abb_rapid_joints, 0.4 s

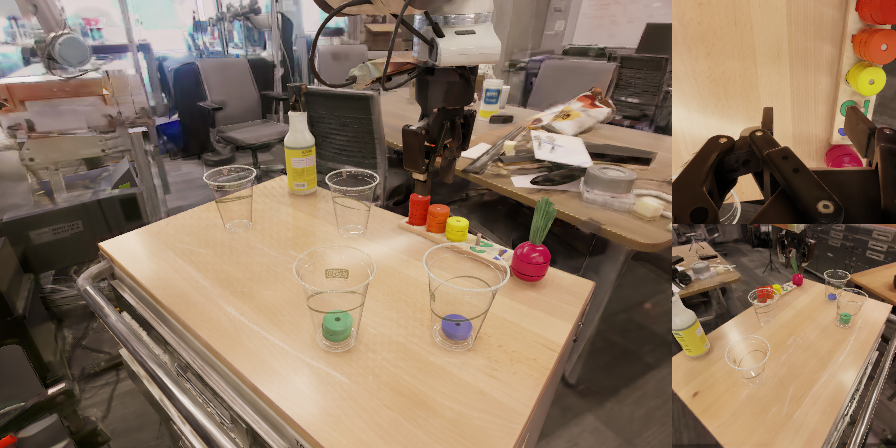R joints -3 30 -5 -91 4 123 84, 689 -82 142, 2 1 -100, 100 -6 2, 58. Camera 216 -332 355, 64 61 -47, 68 -73 -2
MoveAbsJ [-2.6,29.6,-5.4,-91.5,4.4,123.4,84.1], vmax, fine, tool0;
g_MoveTo 57.9;

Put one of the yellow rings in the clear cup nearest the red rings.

MoveAbsJ [-2.7,44.8,-5.8,-68.5,4.7,114.8,86.3], vmax, fine, tool0;
g_MoveTo 67.3;
